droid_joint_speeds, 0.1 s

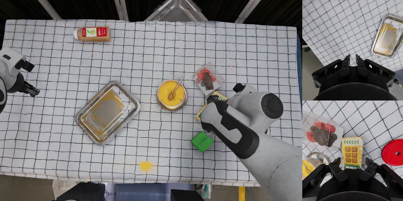R joints -21 17 12 -143 17 162 -37, 476 -321 47, 9 13 -99, -55 -82 -16, 85. L joints -9 4 26 -135 -2 138 -1, 484 392 172, 0 0 -100, -43 -90 0, 20. Camera 347 -50 911, 17 1 -99, 7 -100 0

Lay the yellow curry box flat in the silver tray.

[0.00, 0.14, 0.01, 0.02, 0.01, 0.11, -0.03, 0.00, 0.00, 0.00, 0.00, 0.00, 0.00, 0.00, 0.00, 0.77]
